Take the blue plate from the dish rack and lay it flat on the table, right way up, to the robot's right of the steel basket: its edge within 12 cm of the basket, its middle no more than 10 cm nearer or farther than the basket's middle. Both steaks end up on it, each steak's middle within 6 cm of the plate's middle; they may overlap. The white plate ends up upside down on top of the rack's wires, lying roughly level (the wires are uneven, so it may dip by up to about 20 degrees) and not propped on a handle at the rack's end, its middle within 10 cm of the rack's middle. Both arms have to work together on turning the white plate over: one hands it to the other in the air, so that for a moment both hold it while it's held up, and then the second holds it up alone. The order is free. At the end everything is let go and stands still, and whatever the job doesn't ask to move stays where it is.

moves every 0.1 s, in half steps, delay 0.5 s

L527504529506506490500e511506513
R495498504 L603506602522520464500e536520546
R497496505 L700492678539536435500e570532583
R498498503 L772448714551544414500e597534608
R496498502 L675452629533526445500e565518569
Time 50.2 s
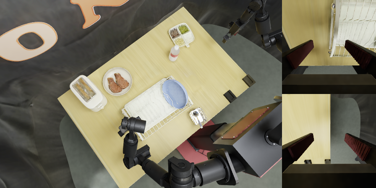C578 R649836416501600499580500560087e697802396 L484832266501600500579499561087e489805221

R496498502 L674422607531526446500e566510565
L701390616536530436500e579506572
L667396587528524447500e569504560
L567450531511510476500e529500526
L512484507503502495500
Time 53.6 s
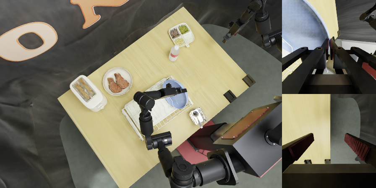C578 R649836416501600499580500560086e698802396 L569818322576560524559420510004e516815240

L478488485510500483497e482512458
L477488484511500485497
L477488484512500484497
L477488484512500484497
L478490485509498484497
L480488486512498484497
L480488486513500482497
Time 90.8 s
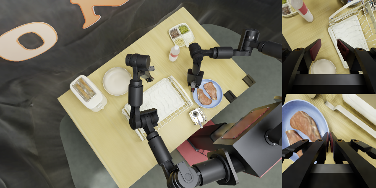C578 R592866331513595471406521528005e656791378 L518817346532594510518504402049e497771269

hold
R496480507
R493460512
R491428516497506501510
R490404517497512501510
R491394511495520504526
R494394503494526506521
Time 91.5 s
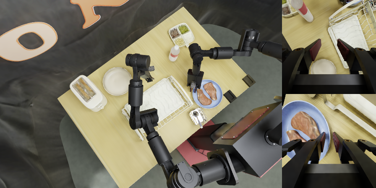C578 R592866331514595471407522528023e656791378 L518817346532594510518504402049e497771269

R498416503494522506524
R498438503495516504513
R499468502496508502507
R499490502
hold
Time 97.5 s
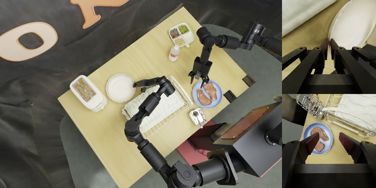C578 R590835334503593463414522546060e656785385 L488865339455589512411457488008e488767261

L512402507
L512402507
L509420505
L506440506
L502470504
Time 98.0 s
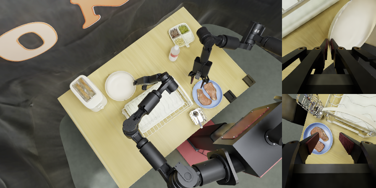C578 R590835334503593463414522546060e656785385 L489845340455589512411457488008e487760262

L499488502
hold
hold
hold
hold
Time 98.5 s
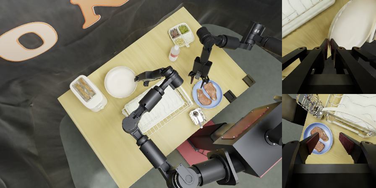C578 R590835334503593463414522546060e656785385 L492828341455589512411457488008e487752264

L502498501502498501493e500502500
L509494505505496496493e500504500
L519490511509492492493e500508500
L526486515514484487493e501512498
L533480519516480484493e501514498
L539474520519476479493e501518498
L543468522524472474493e498524495
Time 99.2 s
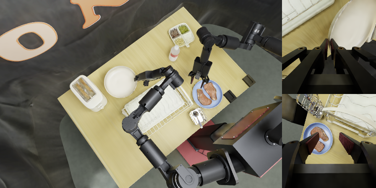C578 R590835334503593463414522546060e656785385 L492827341456589513411458485008e487752264

L542464524526468471493e499528493
L542458524526462466493e501532494
L541456521524458461493e503534495
L535452520525454456493e502538492
L527450518522450453493e503540490
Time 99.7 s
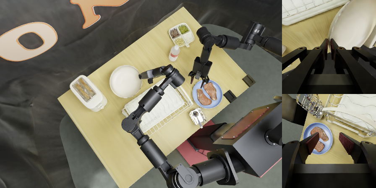C578 R590835334503593463414522546060e656785385 L501821346467592520411477461008e487756264

L520452514520446452493e505544491
L511454509518444448493e506546490
L500456504515442444493e507550488
L490462501511438440493e510550487
L480468498508438438493e511552485
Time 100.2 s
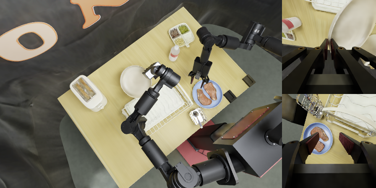C578 R590835334503593463414522546060e656785385 L510809351490594533435519427008e487765262

L473476491504438436493e513552485
L466484487500438436493e516552484
L461494483497438436493e517552482
L457504478495438435493e518552480
L455512474492442433493e520550481
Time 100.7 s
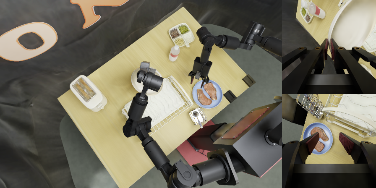C578 R590835334503593463414522546060e656785385 L509798352515588545500546411008e489777258

L454520472489444434493e522546482
L455526470487446438493e523544483
L459532467487452442493e523540483
L463534468486456444493e523538483
L468536468487460446493e522534485
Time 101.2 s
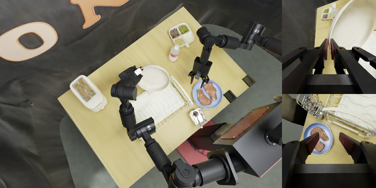C578 R590835334503593463414522546060e656785385 L498797348533576557570521431008e494790254

L471536470488464452493e521532484
L476536470489468459493e520528486
L480532475490474465493e518522489
L486524480492480470493e514516492
L492518486494486478493e508512493
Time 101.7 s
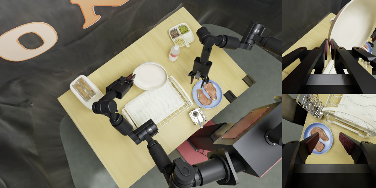C578 R590835334503593463414522546060e656785385 L487805340543563565590471469008e499799250

L496510491495492488493e506508497
L499504497498496495493e504504498
hold
hold
hold
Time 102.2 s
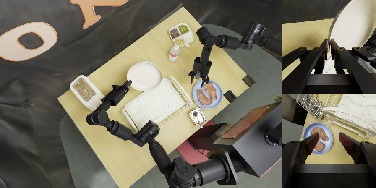C578 R590835334503593463414522546060e656785385 L482812334546556569582444491008e502805248

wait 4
R496500500502502501500e497500498
R485498498503508502500e494500494
R470494499505518503500e492500491
R455490502506526506500e487502486
R442484501507534508500e485504482
R430478502507540511500e482502478
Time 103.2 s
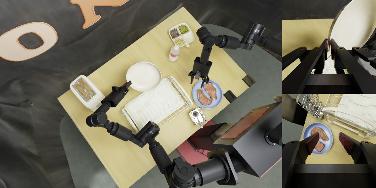C578 R590835334503593463414521547060e655785385 L482813333546556569581442493008e503805247

R420472503507546513500e482502476
R414462506505552516500e479504472
R410452509501554519500e480504470
R406444511497556521500e478504469
R407436514494560522500e478502467
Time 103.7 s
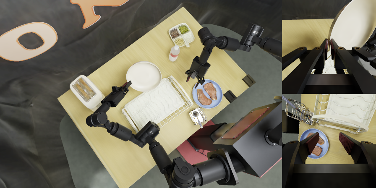C578 R578832335489595470430514570060e653785381 L482813333546556569581442493008e503805247

R412428517492560523500e478502467
R417422520488558525500e479500468
R424420524485556526500e483502470
R433420524483552525500e483500470
R442424525483548525500e485500471
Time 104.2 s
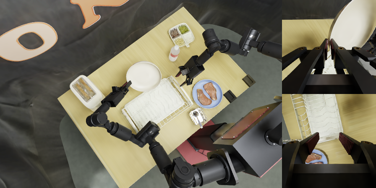C578 R555820339462591483474507596060e648786374 L482813334546556569581442493008e503805247

R454428524484542523500e487500474
R465436521485536519500e488498477
R473448519487528515500e490498481
R479460513490520513500e493500487
R488476509493512508500e497500494
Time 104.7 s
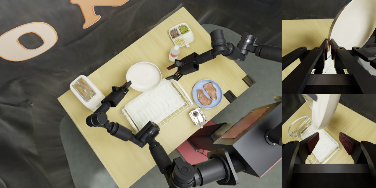C578 R538802345440580496518518597060e644786368 L482813334546556569581442493008e503805247

R495490504e498500496
hold
hold
hold
hold
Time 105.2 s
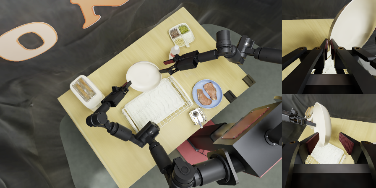C578 R530789350429570506540533585060e641786363 L482813334546556569581442493008e503805247

R491508500
R484516500
R479520500497498501500
R479522500
R480524503
R480522503499498502500e506502510
R481520501e507502513
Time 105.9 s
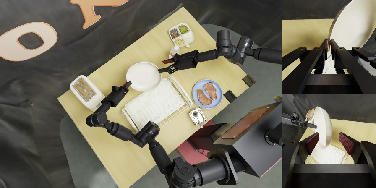C578 R528789350428569506540535585060e641787362 L482813334546556569581442493008e503805247

R483520502
R481520501
R479522500
R478522502
R479522500
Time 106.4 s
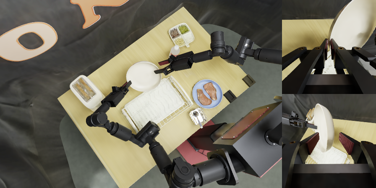C578 R522794350427568503538536585060e642788362 L482813334546556569581442493008e503805247

R479522500
R481520501e501494507
R490512501498500499460e501494510
R497502501500500500460
R500500500500500500460
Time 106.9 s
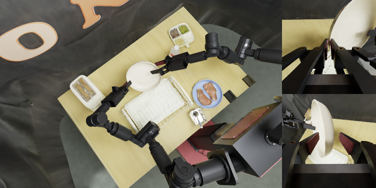C578 R518798351427568504538536585060e642788362 L482813334546556569581442493008e503805247

R500500500500500500470
R500500500500498500477
R501500498500498500477
R501500498502500501477
hold
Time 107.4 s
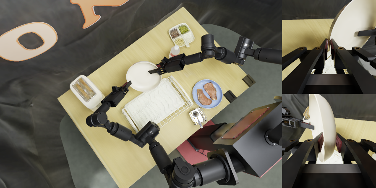C578 R515802351428569504539537584024e642788362 L482813333546556569581442493008e503805247

hold
hold
hold
L500500500500500500528
L500500500500500500528
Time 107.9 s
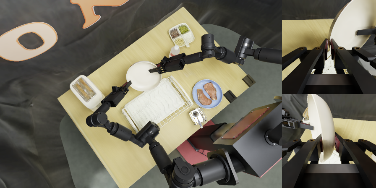C578 R515802351427569504539537584023e643788362 L482813334546555570581442493008e503805247

L500500500500500500525
L500500500500500500507
hold
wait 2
L494494490500500500505
L489486482500500500505
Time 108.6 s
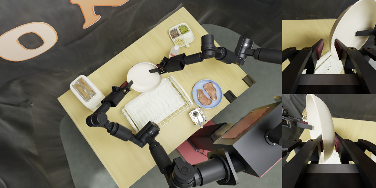C578 R516803351428569504539536585023e643788362 L482813334546555570581441493033e503805247

L486482480500500500510
L485482482500500500508
L484482484500500500506
Re499492511 L486482485
Re500492512 L485480487
L483478490
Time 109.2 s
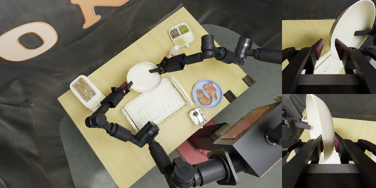C578 R516803351428569504539536585023e643788363 L481810331546555570581441493037e501804247

L482476492
L483478490
L483478490500500500506
L483478490500500500506
L483478490500500500505
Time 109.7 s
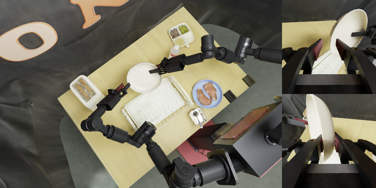C578 R515803350428569503538536585023e643788363 L477806328545555570581442493041e498802247

L482478492
L483478493
L483476490
L483476490
L482478492
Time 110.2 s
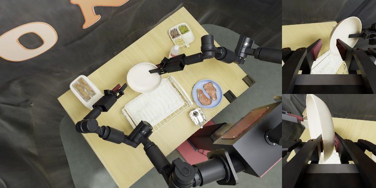C578 R515803350428569504539536585023e643788364 L473800326546555570581442493045e492797247

L483478490500500500506
L483476490500500500506
L483476490500498500505
Re500492509 L484478491
Re500492509 L484478491
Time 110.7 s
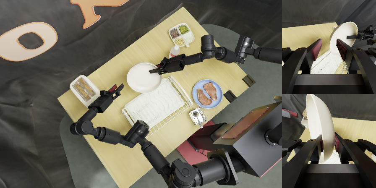C578 R515803350428569504539536585023e643788364 L468794323546555570581442493045e488792247

L484480491
L490486494
R500468500 L468460484500500500512
R500436500 L445428471500500500512
R497450501 L457444478500500500509
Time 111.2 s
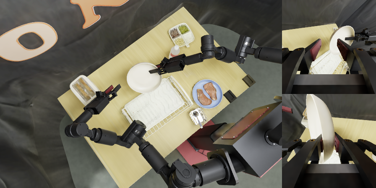C578 R515803350428569504539536585023e643787364 L464788321545555571581442494048e483787247

R497482501 L486480492
hold
hold
hold
hold
